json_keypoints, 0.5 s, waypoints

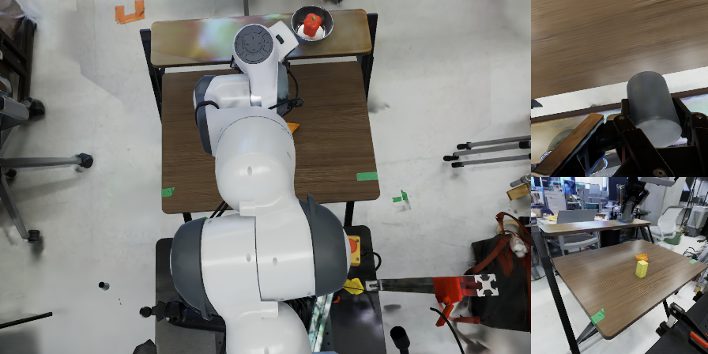R 720 11 203, 39 -5 -92, 17 99 2, 44. Camera 159 16 1158, 28 0 -96, -3 -100 0
{"arm": {"points": [674.0, 17.0, 313.9, 715.1, -20.1, 202.8, 725.6, 42.9, 204.0]}}

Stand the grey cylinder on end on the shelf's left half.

{"arm": {"points": [789.4, 108.2, 301.4, 835.0, 102.1, 190.0, 832.4, 125.2, 190.1]}}
